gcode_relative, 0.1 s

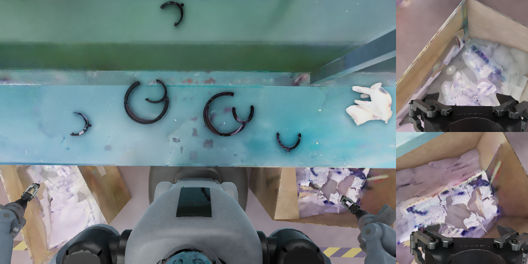R -47 -624 -55, 8 -23 -97, -58 -80 15, 102. L -30 690 -106, 8 22 -97, 82 -57 -6, 103. Camera 286 -14 1066, -4 1 -100, 0 -100 -1

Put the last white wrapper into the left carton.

T1 G91 G1 X0.0 Y0.0 Z0.0 A0.0 B0.0 C0.0 S102.7
T2 G91 G1 X-1.6 Y-0.2 Z18.2
